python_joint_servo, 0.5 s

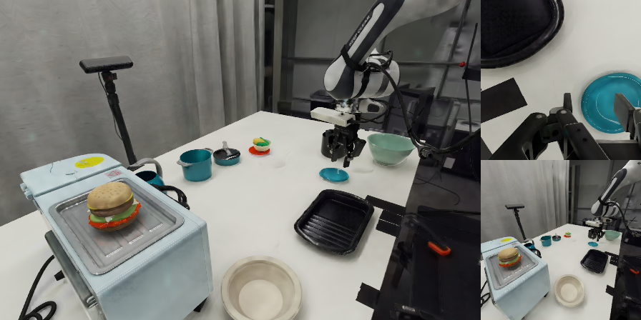R joints -19 20 -16 -130 16 145 72, 427 -299 91, -1 8 -100, 87 -48 -5, 48. Camera 291 501 488, 49 -74 -46, -84 -54 -3
arm.servo_j([-0.329, 0.340, -0.287, -2.268, 0.277, 2.530, 1.251])
arm.gripper.move(0.048)

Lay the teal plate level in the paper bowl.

arm.servo_j([-0.418, 0.401, -0.239, -2.330, 0.305, 2.762, 1.012])
